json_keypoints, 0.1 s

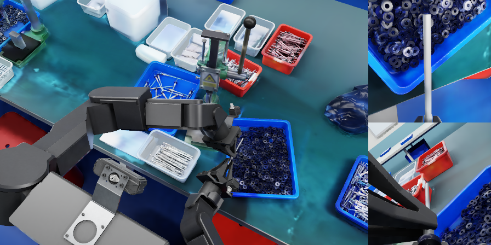R 410 -102 164, 100 -2 0, -2 -82 -58, 13. L 440 -100 175, 0 -53 -85, -1 -85 53, 6. Camera -81 -236 1137, 47 27 -84, 50 -86 0
{"right": {"points": [289.8, -99.2, 163.4, 410.1, -88.3, 173.2, 409.5, -115.4, 154.0]}, "left": {"points": [439.0, -36.9, 276.4, 439.4, -111.3, 181.4, 439.7, -89.4, 167.7]}}

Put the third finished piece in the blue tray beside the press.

{"right": {"points": [289.2, -99.0, 163.3, 409.3, -93.8, 169.4, 408.9, -110.2, 157.9]}, "left": {"points": [435.4, -39.3, 276.9, 433.4, -111.5, 180.5, 434.1, -94.5, 169.9]}}
